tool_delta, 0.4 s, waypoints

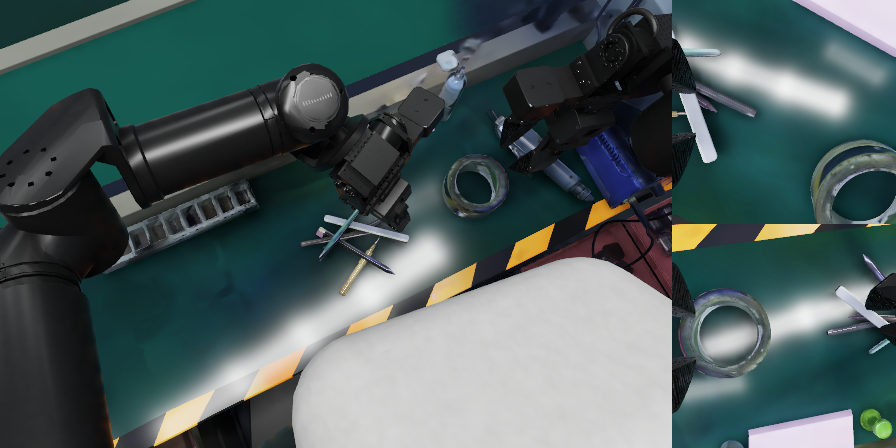R 261 694 271, -24 97 -7, -29 0 96, 29. L 78 772 195, 18 98 -2, 78 -15 -60, 28. Camera 846, 0 97 23, 100 0 0

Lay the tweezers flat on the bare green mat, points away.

R500500500500500500499 L499456476519490496500
